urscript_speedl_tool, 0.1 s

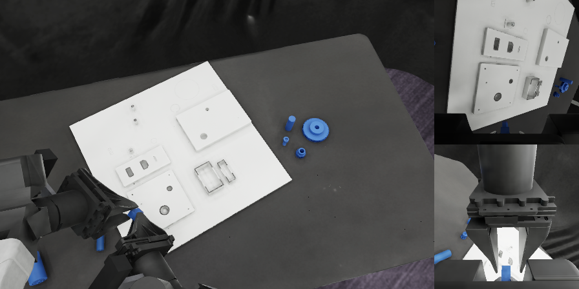R -140 671 154, -58 20 79, 55 -62 56, 10. L -160 656 165, 45 77 44, 55 -63 55, 29. Camera 780, 1 91 42, 100 -1 0

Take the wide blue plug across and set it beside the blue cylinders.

speedl(in_tool([0.000, 0.000, 0.000, 0.00, 0.00, 0.00]), a=5) # right
rq_move(253) # right
speedl(in_tool([-0.001, -0.005, 0.006, 0.02, -0.03, -0.02]), a=5) # left
rq_move(155) # left
